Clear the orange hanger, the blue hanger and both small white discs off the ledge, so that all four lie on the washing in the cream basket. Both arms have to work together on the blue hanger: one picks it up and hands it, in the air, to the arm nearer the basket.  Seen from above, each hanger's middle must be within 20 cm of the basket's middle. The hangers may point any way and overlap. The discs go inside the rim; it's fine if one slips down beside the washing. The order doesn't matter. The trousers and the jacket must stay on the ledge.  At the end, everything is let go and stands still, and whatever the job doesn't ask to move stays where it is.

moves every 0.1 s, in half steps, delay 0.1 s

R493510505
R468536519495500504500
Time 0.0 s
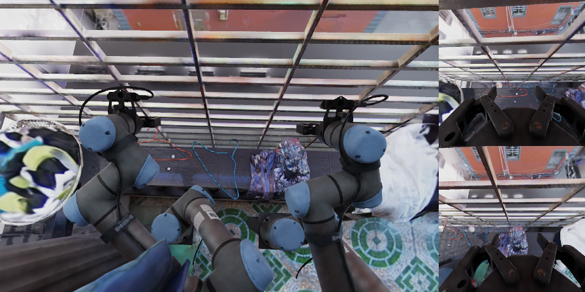C575 R572697321500588547600501498088 L427696330500588547600502496088

R431576536488502509500
R392618546481504512500
R362654542476506514500
R343680527472506512500
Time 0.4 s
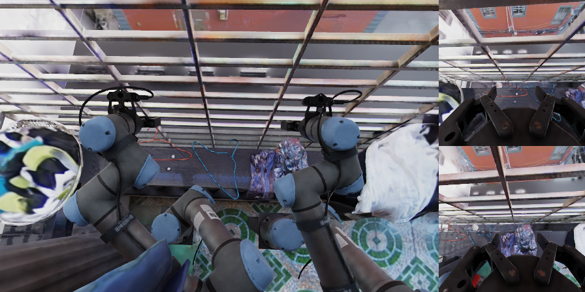C575 R559711327496592540600506496088 L427696330500588547600502496088

R335700501468508511500
R337710470466510506500
R350712440467512501500
R370700417469512498500
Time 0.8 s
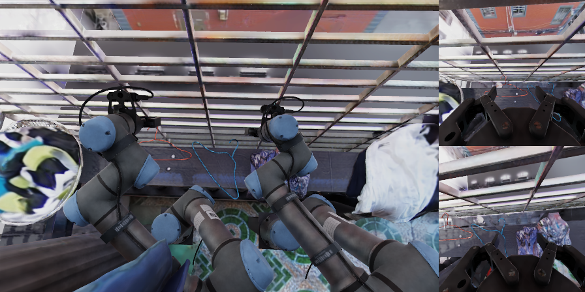C575 R530747326492597521599510489088 L427696330500588547600502496088

R397684403471510495500
R424658400475510492500
R452628407481508489500
R472594426486508492500
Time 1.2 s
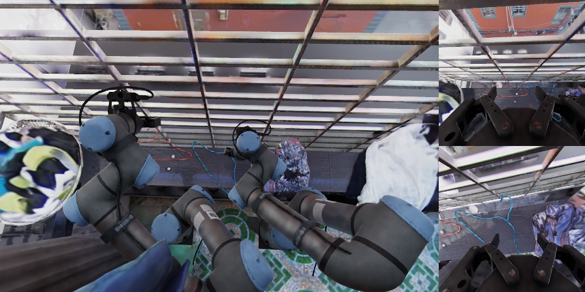C575 R512779310497600505598504481088 L427696330500588547600502496088

R486556453492504493500
R493524480
R499506495
hold
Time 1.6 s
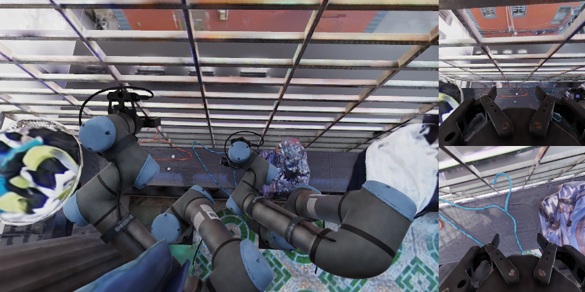C575 R509789302501600500598499478088 L427696330500588547600502496088

hold
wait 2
R497512501500500500460
R497522501500500500460
R496530500500500500460
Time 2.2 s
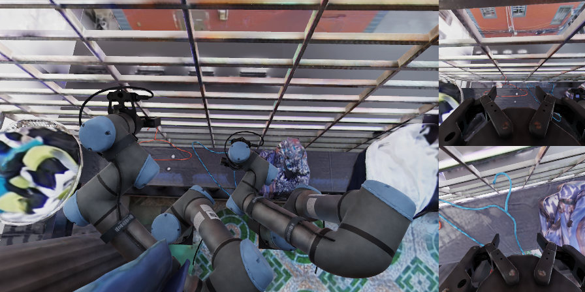C575 R509790302500600500598500478079 L427696330500588547600502496088

R496528500500500500460
R496526500500500500474
R497524501500500500484
R498520499
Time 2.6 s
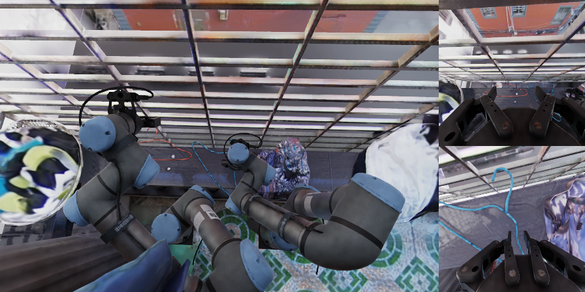C575 R509795302500600500598500478031 L427696330500588547600502496088

R500518500
R500516500
R500512500
R500508500500500500495
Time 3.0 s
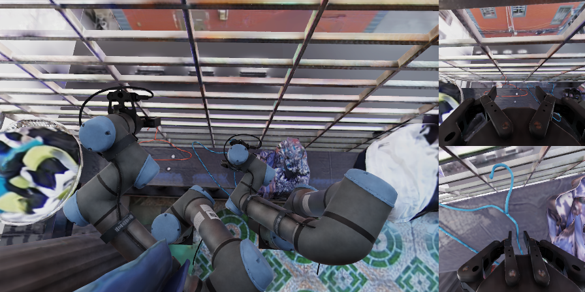C575 R508798302500600500598500478030 L427696330500588547600502496088

R500504500500500500495
R500504500500500500488
R500502500500500500492
R500500500500500500476
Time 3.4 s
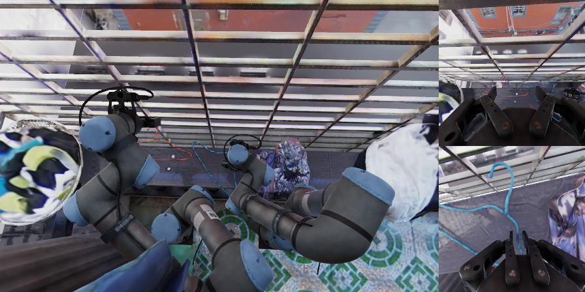C575 R508799302500600500598500478021 L427696330500588547600502496088

R500500500500500500482
R500500500500500500484
hold
R500488500
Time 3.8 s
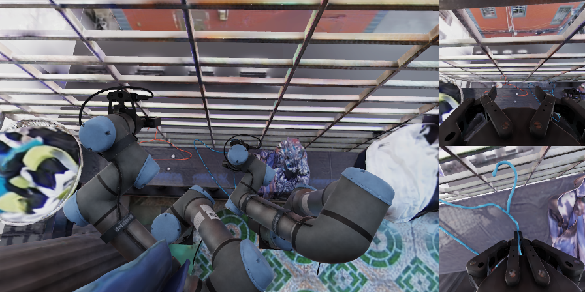C575 R508799302500600500598500478005 L427696330500588547600502496088

R500476500
R500466500
R499470502
R499482502
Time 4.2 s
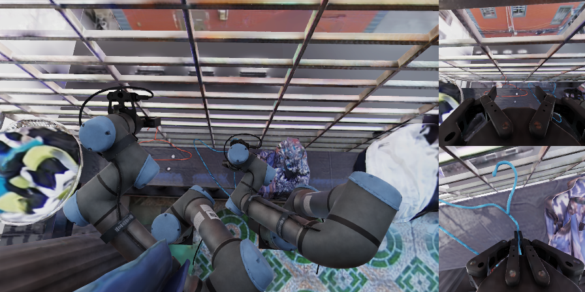C575 R509795301500600500598500478005 L427696330500588547600502496088

R499492502
hold
hold
R483488506500496500496
R445460519500486500496
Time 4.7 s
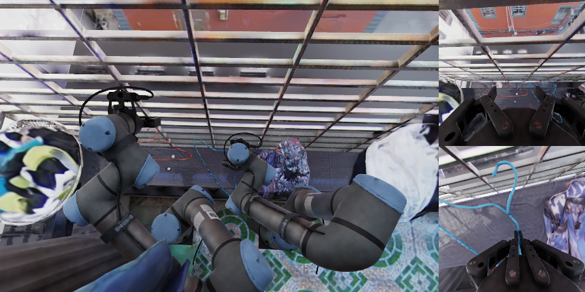C575 R509793302500600500598500478005 L427696330500588547600502496088

R395422534499474502496
R361388540501466503496
R355374531501462503496
R375384520502466501496
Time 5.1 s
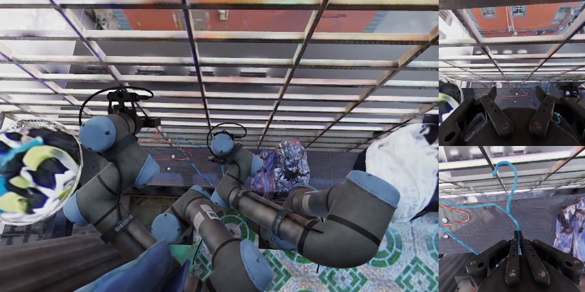C575 R490779307499600500600501494005 L427696330500588547600502496088

R416418509500476500496
R461462503500490500496
R491490499
hold
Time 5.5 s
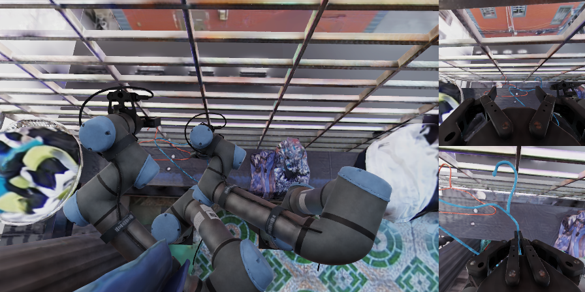C575 R476765309499600500600501507005 L427696330500588547600502496088

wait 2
L500506500498498499500
L499522497496492495500
L499548495489484491500
L499576490485474486500
L501596487480468483500
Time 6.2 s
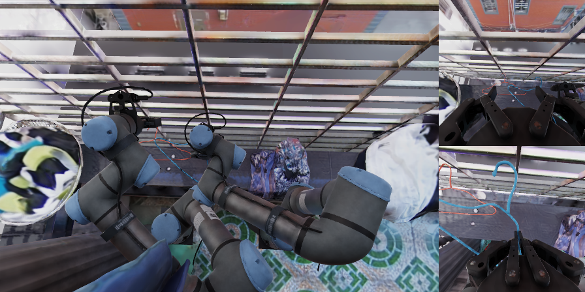C575 R476765309499600500600501507005 L427701329500590544600498503088

L504610481477460484500
L508620475474456485500
L509628468471454486500
L511630460472452488500
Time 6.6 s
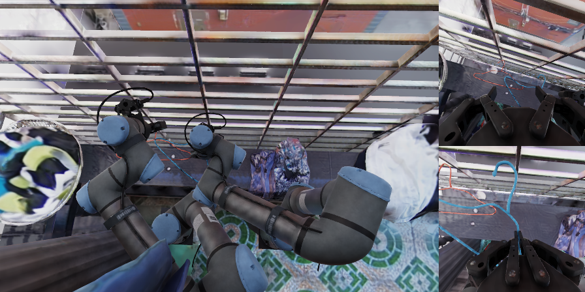C575 R476765309499600500600501507005 L427720325500595530596491528088

L513626457471452490500
L516618453472454496500
L514608452474458497500
L513594454478462501500
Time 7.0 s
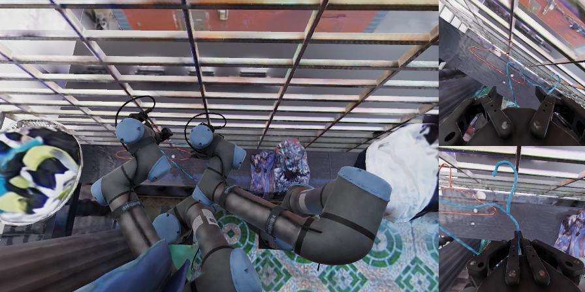C575 R476765309499600500600501507005 L430742318499599513583493556088

L510578459482468503500
L509558468486476504500
L506536478492486502500
L503516490497494501500
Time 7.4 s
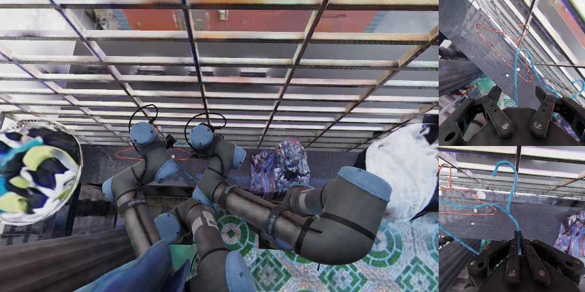C575 R476765309499600500600501507005 L431755311496600502571501571088

L501504498
hold
hold
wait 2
L502508501500500500460
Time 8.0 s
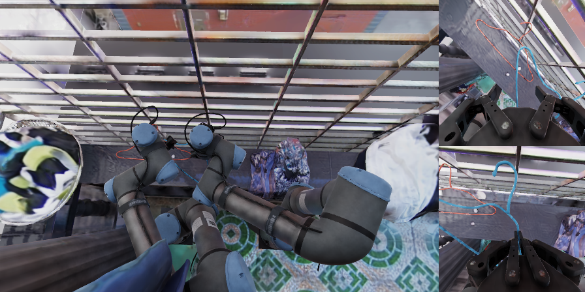C575 R476765309499600500600501507005 L432757310496600501569502572088

L502514501500500500460
L502520501500500500460
L502518501500500500460
L502516501501500498470
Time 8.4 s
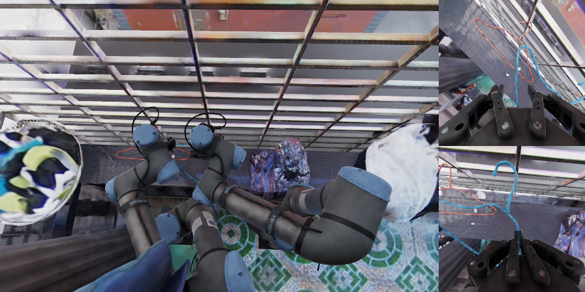C575 R476765309499600500600501507005 L432759310496600502569502572053

L502514501501500498482
L500512500500500500495
L500512500
L500510500
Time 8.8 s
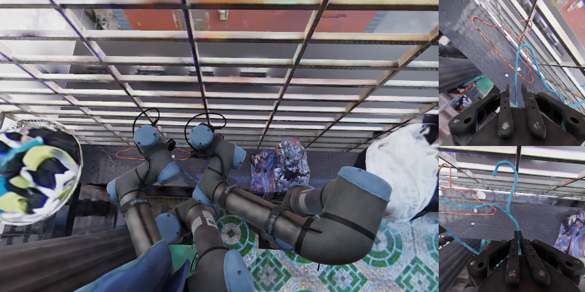C575 R476765309499600500600501507005 L432761311496600502569501572029

L502510501
L502508501
L500508500
L500508500503500499500
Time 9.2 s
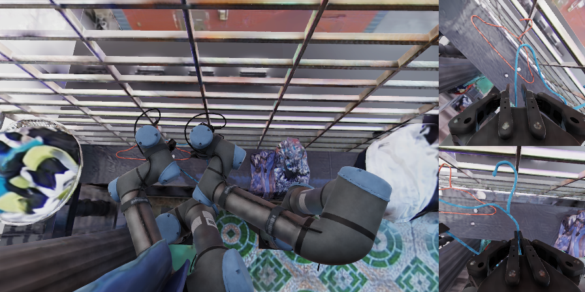C575 R476765309499600500600501507005 L432763311496600502569502572029

L500506500
L500504500
L500502500500500500491
L500504500500500500491
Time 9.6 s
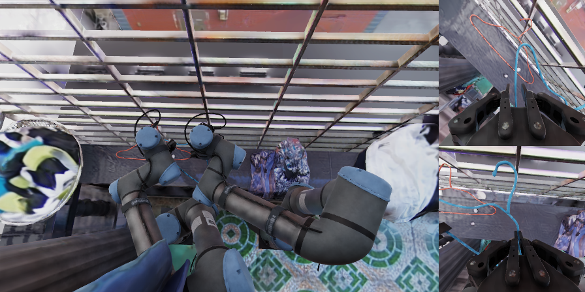C575 R476765309499600500600501507005 L432764311496600503569501572029

L500506500500500500492
L500508500
L500508500
L500506500
